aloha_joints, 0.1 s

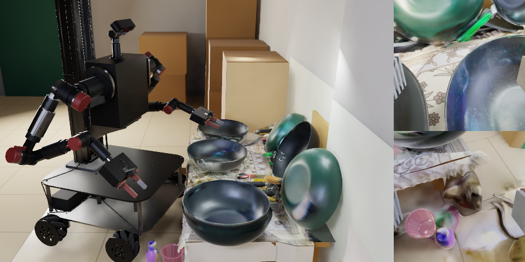R joints 65 -69 -69 -135 27 64 2, 306 -418 166, 76 -3 -65, -2 -100 2, 70. L joints -49 -89 106 -141 28 34 -19, 391 398 181, 93 -1 -36, -1 -100 0, 70. Camera 978 -1620 909, -32 88 -34, 94 34 0
[-0.856, -1.557, 1.851, -2.467, 0.489, 0.593, -0.334, 1.00, 1.136, -1.203, -1.210, -2.358, 0.471, 1.117, 0.029, 1.00]

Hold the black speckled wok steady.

[-0.841, -1.516, 1.844, -2.469, 0.467, 0.576, -0.331, 1.00, 1.167, -1.222, -1.239, -2.360, 0.435, 1.141, 0.029, 1.00]
